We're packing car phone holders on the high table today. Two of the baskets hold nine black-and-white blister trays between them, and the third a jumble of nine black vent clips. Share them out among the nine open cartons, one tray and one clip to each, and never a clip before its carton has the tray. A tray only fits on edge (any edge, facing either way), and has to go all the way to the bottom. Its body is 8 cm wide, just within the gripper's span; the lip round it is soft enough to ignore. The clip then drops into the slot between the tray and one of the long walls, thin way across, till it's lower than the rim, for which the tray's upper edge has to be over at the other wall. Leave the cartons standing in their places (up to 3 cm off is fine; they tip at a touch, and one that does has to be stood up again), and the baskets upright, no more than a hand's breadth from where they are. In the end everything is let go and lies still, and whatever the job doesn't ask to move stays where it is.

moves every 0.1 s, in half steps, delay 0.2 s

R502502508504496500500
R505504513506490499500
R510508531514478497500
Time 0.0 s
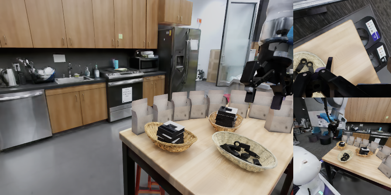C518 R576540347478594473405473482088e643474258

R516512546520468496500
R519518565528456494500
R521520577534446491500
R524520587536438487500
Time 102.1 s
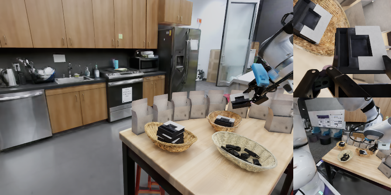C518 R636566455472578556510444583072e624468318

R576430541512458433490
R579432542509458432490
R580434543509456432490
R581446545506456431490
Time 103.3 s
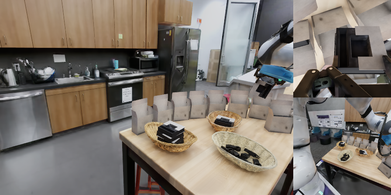C518 R667553469515581556417480551072e625471326

R543508534495480464490
R530498527498488476490
R520492521500492484490
R514490518501494488490
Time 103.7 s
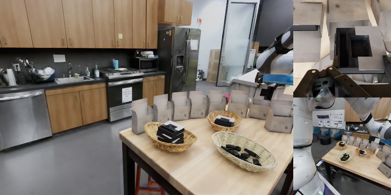C518 R672558472523580555410496543072e624474332

R510488515502496490490
R510488515501496493490
R510490515501498493490
R508492511502498495490
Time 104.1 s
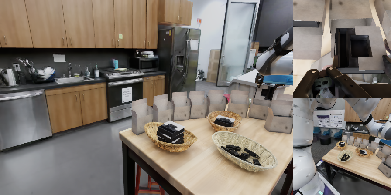C518 R673557473523580556409498541072e624474333

R506498508
R505500504
hold
hold
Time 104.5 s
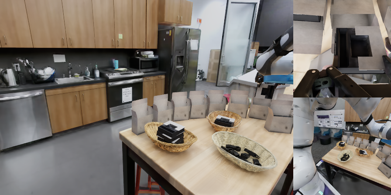C518 R674556475525579556409500540072e624475334

hold
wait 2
R500506509498500501490
R503514519496500502490
R508528532495498503490
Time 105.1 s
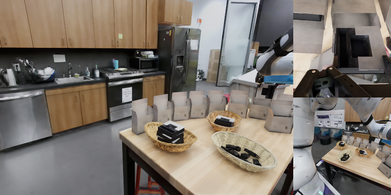C518 R674556475525578557408500540072e624476335

R511542542493498504490
R507552535493498504490
R505558527493498504490
R500558516495498503490
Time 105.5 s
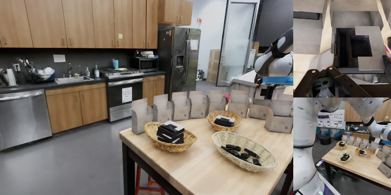C518 R676560479525579556408501540072e625478339

R496554509
R496548505
R495546503
R496544497
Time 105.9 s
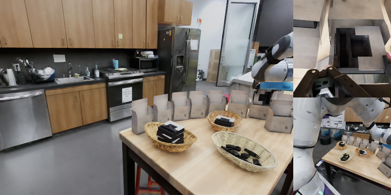C518 R676569481525581554409501540072e625482344

R497544495
R501542488
R503538485
R503526485
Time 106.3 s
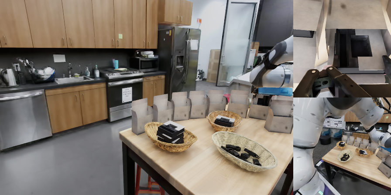C518 R676576481525581554408501540072e626484346

R502520483
R500518482
R500518482
R494518480
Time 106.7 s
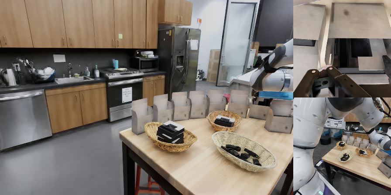C518 R678579480525581554408501540072e626485347

R490516478
R490512481
R488508482
R488506482
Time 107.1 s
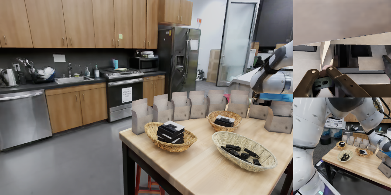C518 R678581479525580554408501540072e627485347

R489504483
R489502483
R490500485
R490498485
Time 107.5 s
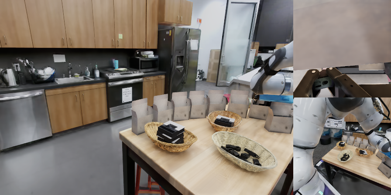C518 R677582478525580554408501540072e626485347

R490498485
R490498485
R491498487
R492496489
R494494492
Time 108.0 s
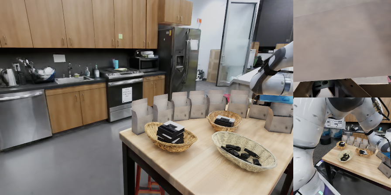C518 R677583477524581554408501540072e626484347

R497496495
hold
hold
hold
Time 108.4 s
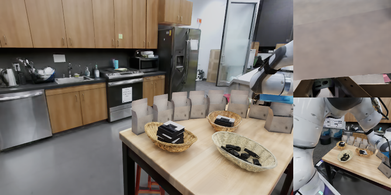C518 R676582476523581554408500539072e626483346

hold
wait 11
R501502502500500500514
R501502502500500500510
R502500504500500500510
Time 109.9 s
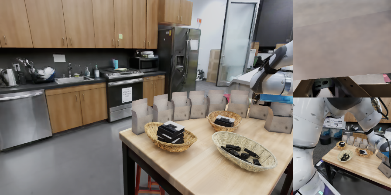C518 R676582476524581554408500539076e626483346

hold
hold
hold
hold
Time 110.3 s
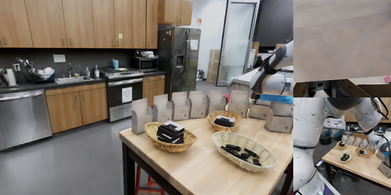C518 R676582476524581554408500539082e626483346

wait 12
R496492493
R494484489
R485466476498498501500
R478448464496498500500
R456426439488492499460
R436414419481488499460
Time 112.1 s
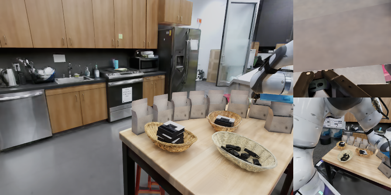C518 R676580476524581554408500539082e625482344

R410410396470480500460
R393412380462476502461
R379430367456470503471
R375448363454466502480
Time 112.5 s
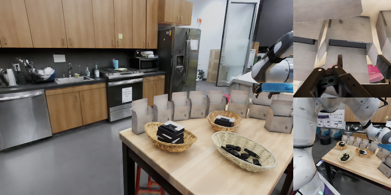C518 R666567468519587546404506529050e623475334

R372478362452462503490
R372500367452458503500
R372526371453454505500
R376544374454454507500
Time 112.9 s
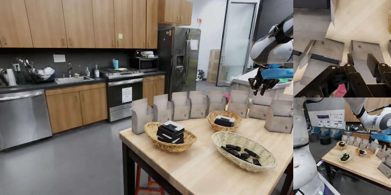C518 R645561451509596525401507509030e623469322

R375556376454452511500
R373560377456454515500
R374558379458454518500
R375558381458454520500
